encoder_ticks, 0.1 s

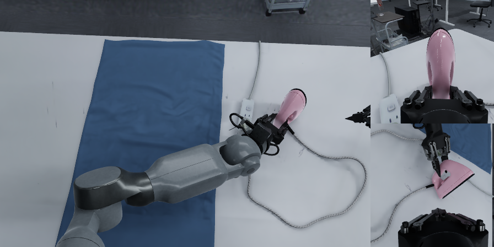R joints 42 23 -104 71 24 32 -42, 554 -380 167, 29 48 -83, 86 26 45, 0. L joints 15 -85 52 -65 -59 17 -26, 590 -223 67, 67 -52 -53, -61 -79 -1, 33. Camera 107 45 1066, 41 3 -91, 6 -100 0
2526,2308,868,2859,2318,2412,1567,0,2214,1082,2643,1308,1375,2240,1754,33

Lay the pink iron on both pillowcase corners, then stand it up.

2526,2308,868,2859,2318,2412,1567,0,2214,1082,2644,1308,1374,2239,1754,0
